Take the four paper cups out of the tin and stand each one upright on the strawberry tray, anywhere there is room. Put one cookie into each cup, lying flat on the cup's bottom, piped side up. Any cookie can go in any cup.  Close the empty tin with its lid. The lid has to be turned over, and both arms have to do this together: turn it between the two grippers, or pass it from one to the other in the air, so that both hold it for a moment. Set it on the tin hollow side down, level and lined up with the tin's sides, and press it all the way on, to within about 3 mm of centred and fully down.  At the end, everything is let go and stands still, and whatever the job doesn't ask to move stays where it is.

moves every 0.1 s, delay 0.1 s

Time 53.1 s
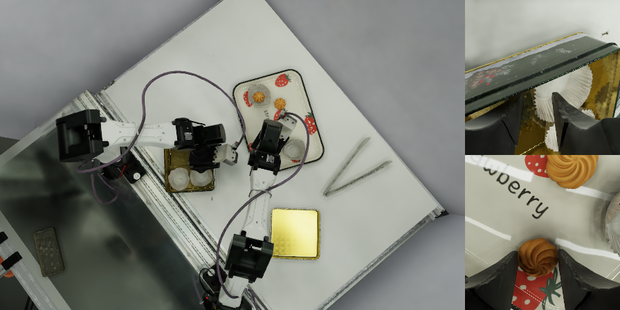C585 R531731279531588537581496442042 L470731255529585456490458410026

R505433507504501498490 L506499503501499497500
R519441507505501498490 L505499503
R532453502504500499490 L505499503
R539466498503500499490 L503499502
R544478496 L501500502
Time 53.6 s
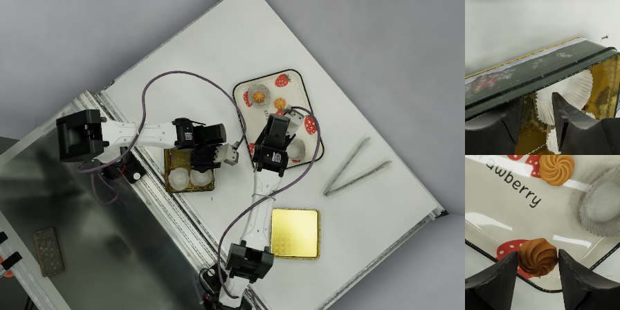C585 R535715279531588536581495441042 L471731255531585457489458410026

R539489498
R531496502502497500490
R524497505502496500490
R521493508503496499490
R518490509504496499490
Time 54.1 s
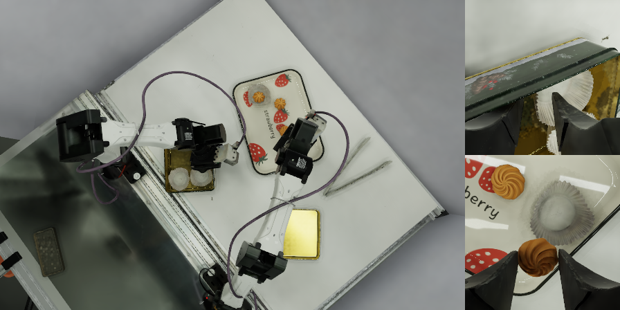C585 R548714275531589533579495440042 L471731255531585457489458410026

R517488509505497498490
R515489508505497498490
R514490508505498498490
R514490509505498498490
R515490510505498498490
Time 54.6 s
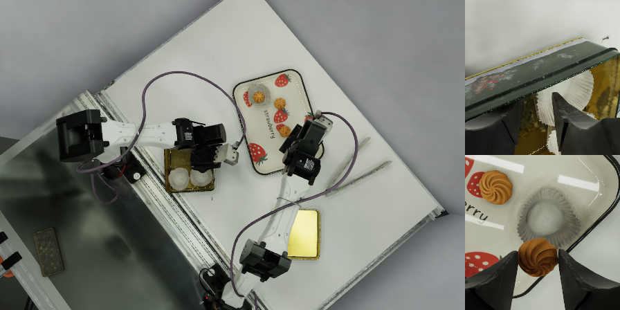C585 R553714274530589533580495440042 L471731255531585457489458410026

R514490510505498498490
R511489510505498498490
R508490510505498498490
R506489511505498498490
R505489511505498498490
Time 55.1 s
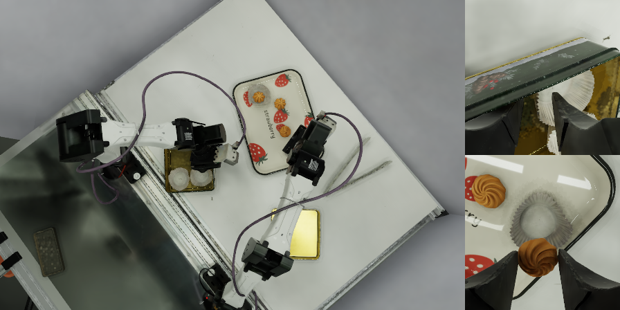C585 R555715274530589533580495440042 L471731256531585457489459410026

R505489511505498498490
R505491510505498498490
R504494507503499499490
R503497505
R503498504
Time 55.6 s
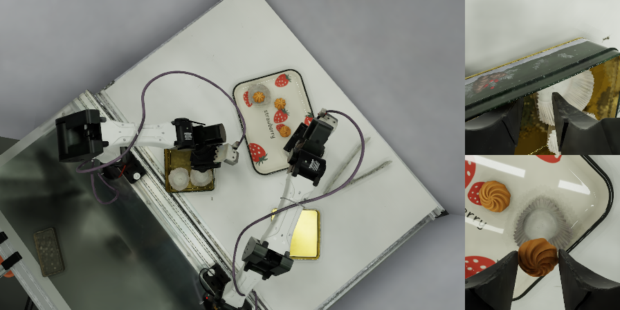C585 R556712276530588536581496442042 L471731256531585457489459410026

hold
hold
hold
R501511500 L500500500500501500473
R503521501499500501490 L500500500500501500473
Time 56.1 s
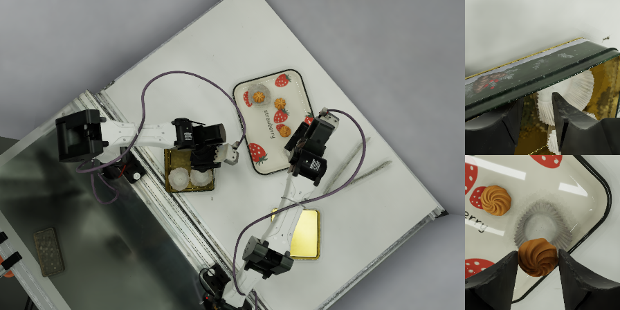C585 R556712277531587537581496442042 L471731256531585457489459410016

R503533500496500502490 L500500500500500500483
R502537500495500504490
R501536501495500503490
R500528501496500503490
R500514503 L499485500
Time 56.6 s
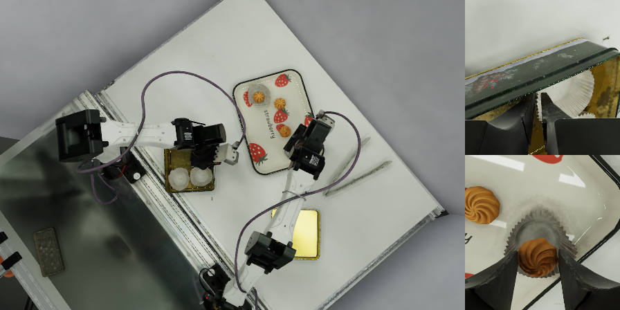C585 R557725276528591532581496442042 L471731256531585457489459410003

R501505504 L499470501
R501500504 L499469501
R500501503 L502459502
R499502501 L500456501
R499503499 L497452501
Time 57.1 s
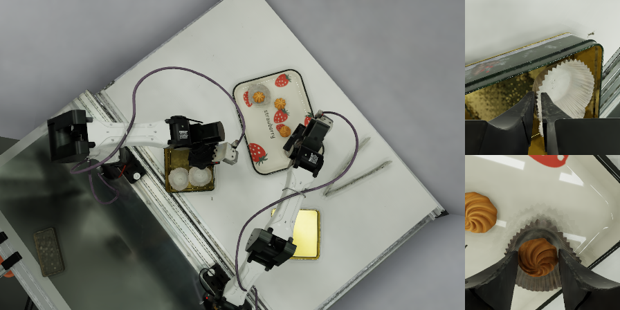C585 R558727277527591532581496442042 L471722256532585457488459410003

R498504498 L506456511500497502497
R498504497 L514463520500494502497
R498504497 L517474524499492503497
R498503497499500500514 L521489527499491504497
R498502497499500500507 L524502528499490506497
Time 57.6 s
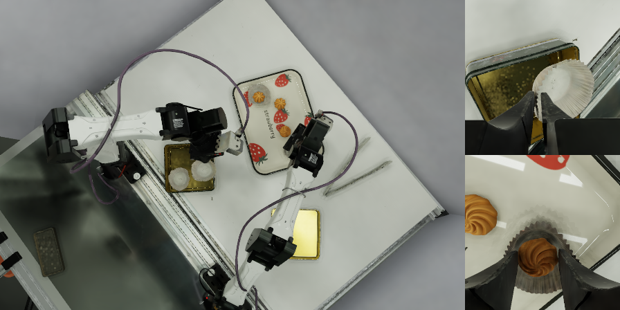C585 R558728277528590532581496442042 L477706262538584460493460409003

R498500498500500500505 L529507530499489505497
R499498499 L534507533499488503497
R499498499 L536505535499487502497
R499497499 L538505536500487501497
R499486499501500499500 L539505536500487501497
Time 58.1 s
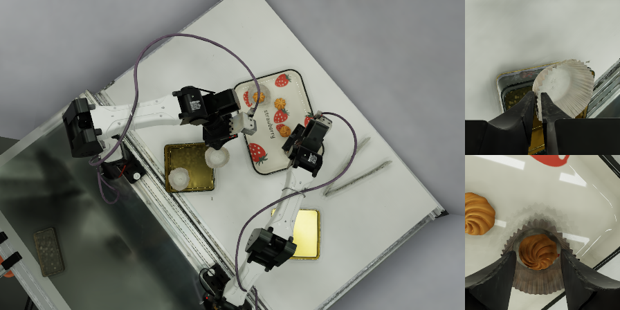C585 R557729277527591532581496442046 L487708273540585464507458409003

R499475499502500498500 L538506536500487501497
R499465499503500498500 L539506536500486501497
R493453497504499498500 L538506536500486501497
R488443497506498498500 L538507536500486501497
R484437497507497498500 L537507536500486501497
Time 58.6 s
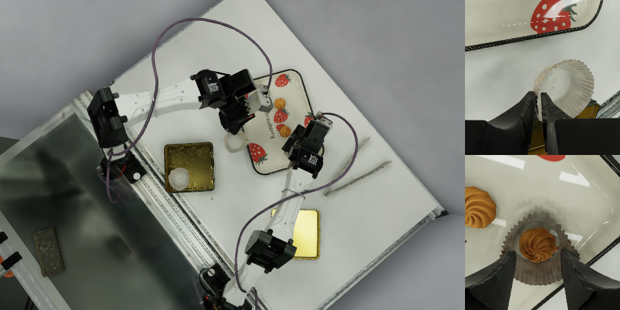C585 R557725276527590533581496442046 L501709285545584471521458412003

R471447494505495501500 L536508536500486502497
R458462492502493504500 L535509536500486502497
R448477489499491507500 L534510536500485502497
R443487488499490508500 L526518529499488503497
R444490487500491509500 L519525523499490503497
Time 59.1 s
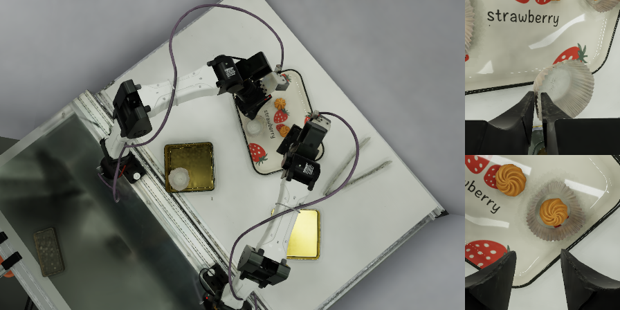C585 R547710274525589538585499447046 L515711298550584479534459416003

R446489487501492508500 L514531517499492503497
R464485497504494505500 L511525512500495502497
R464485501505495505493 L511522509501497500497
R462487501505494506493 L509521508
R454491495504494507495 L508523507
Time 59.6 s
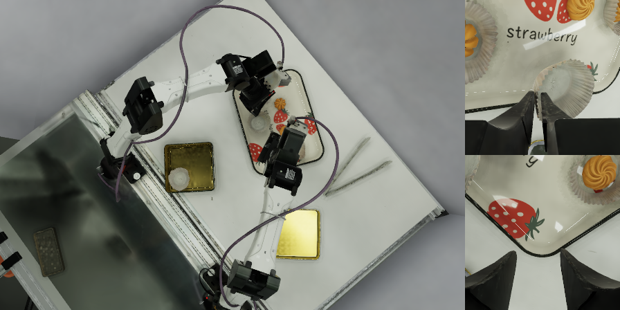C585 R531710268514592537589505455043 L518718302549585481541459419003

R462489498504495505500 L506523506
R461487499505495506500 L503523505
R460486500505495506500 L504521505
R454490495504494507500 L503523504
R462490498503495506500 L502521504
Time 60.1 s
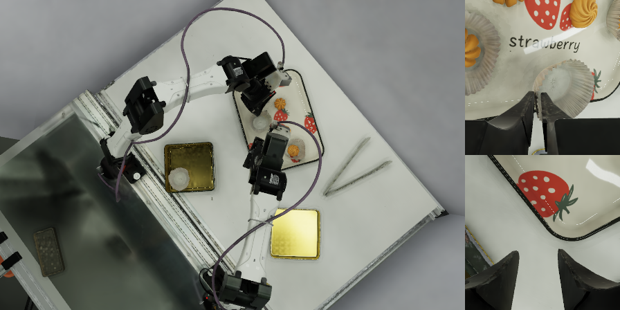C585 R517710265505593538592511462040 L519721302551584482540458418003

R460489498504494506493 L502522504
R460489498504495507493 L502522504
R454491493503494508494 L501524504
R462489497503495506500 L501523504
R460488498504495507500 L501520504
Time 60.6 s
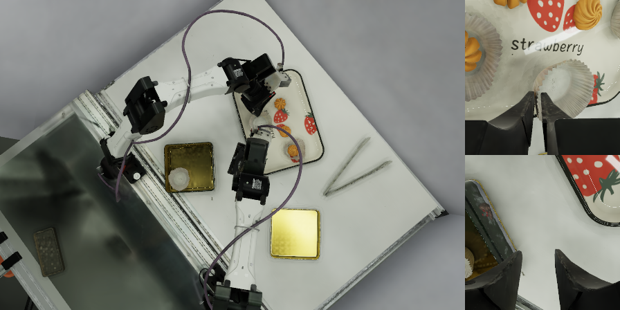C585 R503711261496593537594517469034 L520723302551584482540458418003

R459490497504495507500 L502517504
R453492492503494508500 L501516504
R461491496503495507500 L501515504
R460490497503495507493 L501515504
R459491497503495508493 L500514503
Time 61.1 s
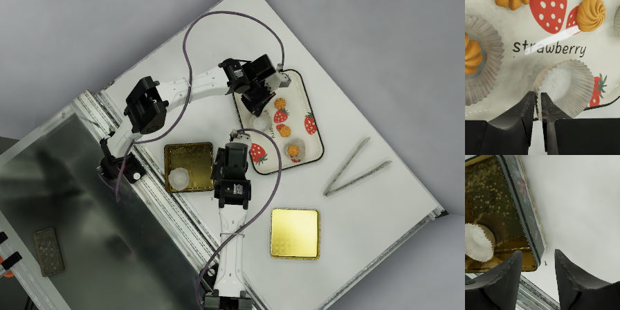C585 R488710258487592537595522477033 L520725303551584482540459418003

R453494492502494508495 L500510502
R460493494502495507500 L500503501
R460495495503494508500 L501499500500500500523
R460498496503495508500 L500498500500500500523
R454503494502494509500 L500498499500500500520
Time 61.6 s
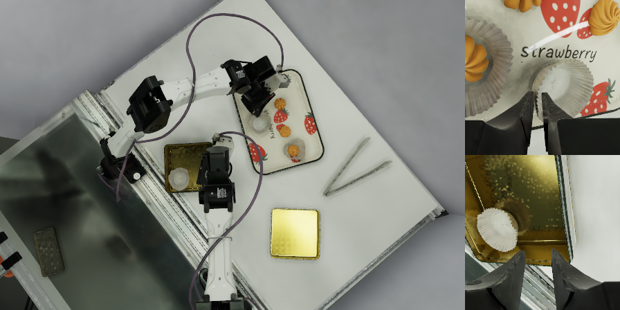C585 R475712254479591536594529483027 L520728303549585483542459419023

R451504493502493509500 L500498499
R454504495503493509500 L500498499
R469500500503496507500 L498484503
R481495504503499506500 L495470507
R489490507504500504500 L500460512503502498500
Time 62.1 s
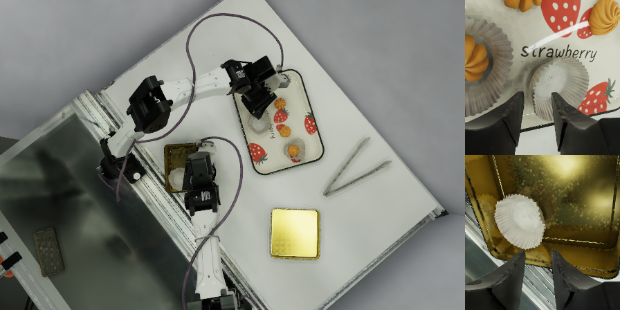C585 R462716251471590533594534490027 L519728303549586482542459419025

R492491506503500504500 L506453516507504496500
R493492504502500503500 L515466514512509494511
R493492502502500503500 L520484510516513495511
R494493502 L521502508518514496516
R495493502 L521511504517514498508
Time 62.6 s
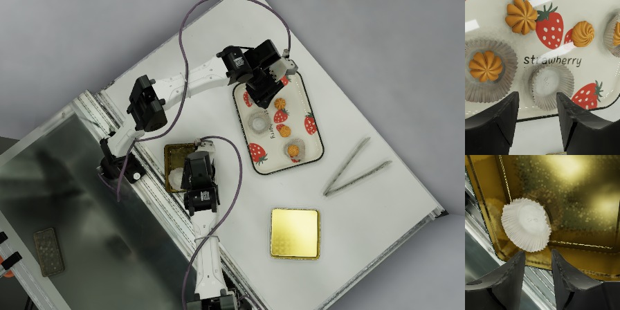C585 R461716252469588535593536490027 L524715311555583490537465414036

R496495501 L521508501516513497506
R498497501 L521498502513511495500
L520492504512509493518
L519491505511508493518
L519492504511508494513
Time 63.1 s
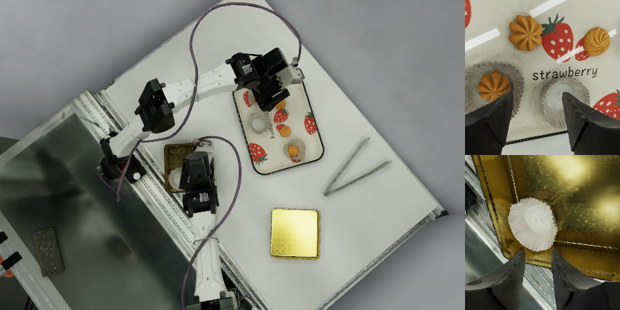C585 R459714252468588536592538491027 L528720312554584494528476407054

L520494503510508494500
L520495501510508494500
L519495501510508494500
L518494501509508495500
L515494500507506495500
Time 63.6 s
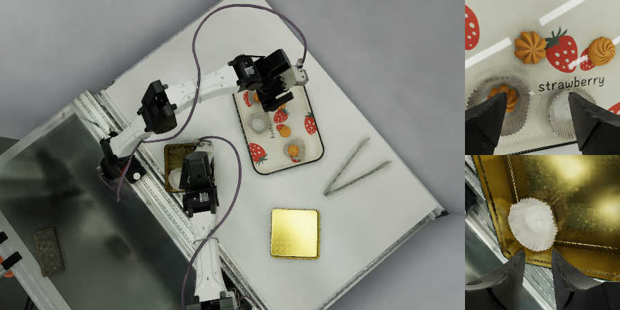C585 R459714252468588536592538491027 L532720313557582498522482404061

L513494499506505496500
L509494497504504497500
L508494497504504497500
L508494496503504497500
L508494496503504497500
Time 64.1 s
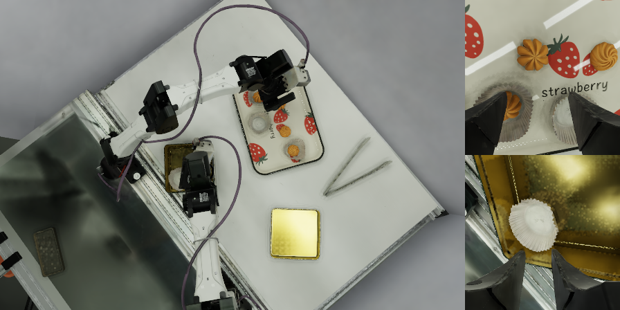C585 R459714252468587536592538491027 L534720314558581499520485403061

L507494496503504498500
L506495498502503498500
L504495501
L501499502
L499502502
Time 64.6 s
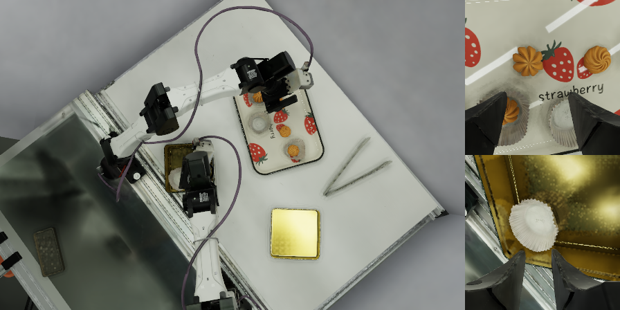C585 R459714252468587536592538491027 L536718313560580499516487402061

L499502502
L499502502
hold
hold
L499499501
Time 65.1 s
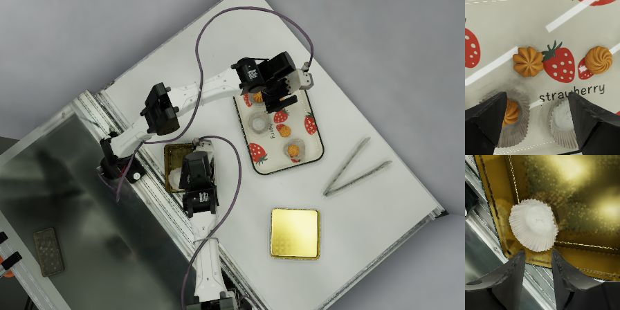C585 R459714252468587536592538491027 L536719313560580499516487402061

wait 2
R500512500 L507502502504502498500
R499522501 L516505505509506496500
R498533501 L523512507513508496500
R498544500 L527519509515509496500
R498541498 L521517505512507498500
R498535499 L513519500508505500500
R498525499 L508516499505503501500
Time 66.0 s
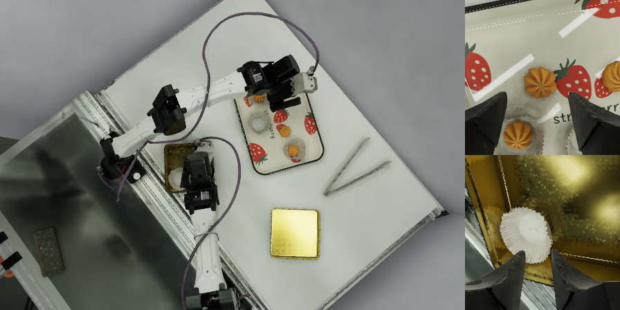C585 R459721253467587537592538491027 L542726316562579503508497400061

R499521499 L507514500504502501500
R499522497 L506515499503502502500
R500523494497500499500 L505515498502501502500
R500524494496500499500 L502514496502501502500
R500525493496500499500 L500512495501501503500
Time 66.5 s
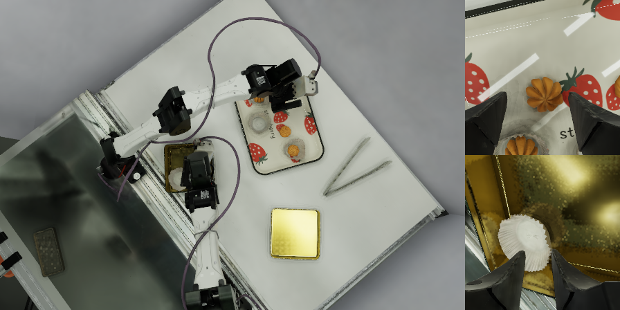C585 R459722254467586539592539492027 L543730317561579504507500400061

R500525494496500499500 L500510495
R500523493496500499500 L500513494
R500521493496499499500 L500514494
R500519493496499499500 L500512494
R500519493496500499500 L500512494
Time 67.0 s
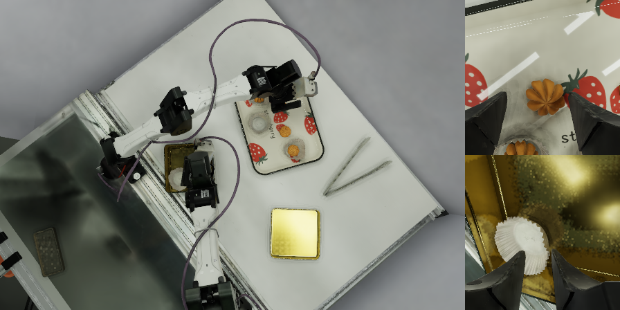C585 R459723255467586539592539492027 L544732318561579504507500400061

R500519493496500499500 L499512494
R501517493497500499500 L499513494
R501511495 L498513494
R500503499 L498512493
R500498502 L498511494
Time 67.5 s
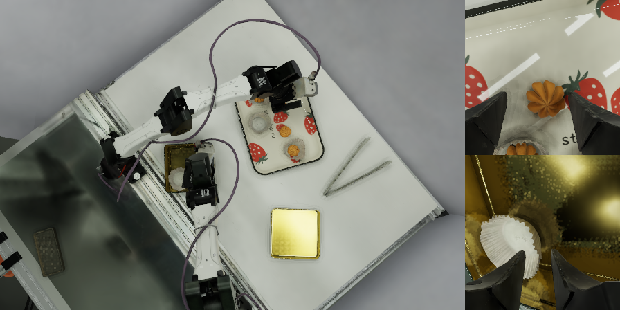C585 R459729252468588535592538491027 L544733317561579504507500400061

R500498502 L499506495
R500498501 L499504498
L498503499
L497503499
L497503499
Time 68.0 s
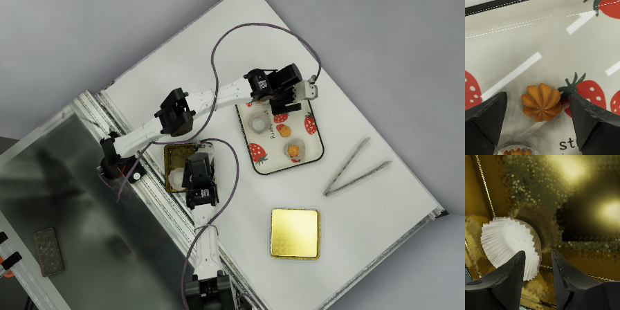C585 R459729253468588536592538491027 L544734316560579505506502400061

L497503499
L497503499
L497503499
L497503499
L497503499
L497503499
L497503499
L497503499
L497503499
R500499500500500500472 L497503499
R500499500500500500472 L497503499
R500499500500500500482 L497503499
L497503499
L497503499
